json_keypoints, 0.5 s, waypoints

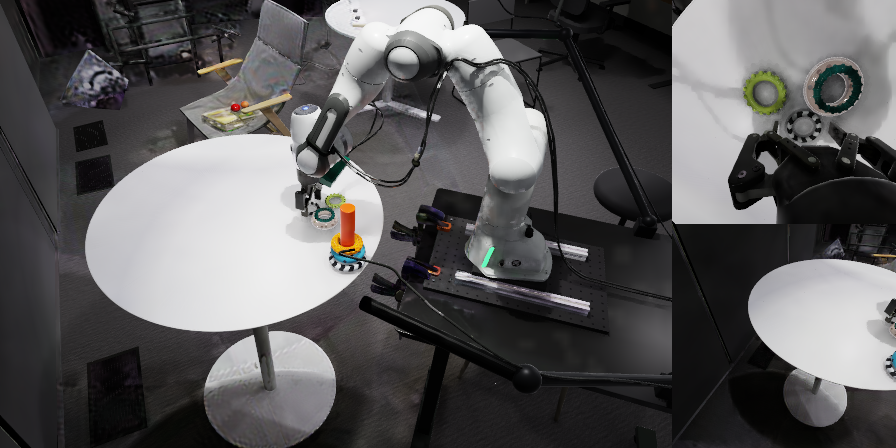R 552 -91 9, -2 0 -100, 11 99 0, 88. Camera 82 1045 1045, 24 -70 -67, -95 -32 0
{"arm": {"points": [554.8, -91.3, 129.2, 546.2, -145.1, 9.4, 558.1, -37.7, 9.0]}}

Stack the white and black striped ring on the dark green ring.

{"arm": {"points": [555.1, -91.3, 128.2, 549.0, -145.5, 8.4, 559.6, -37.7, 8.0]}}
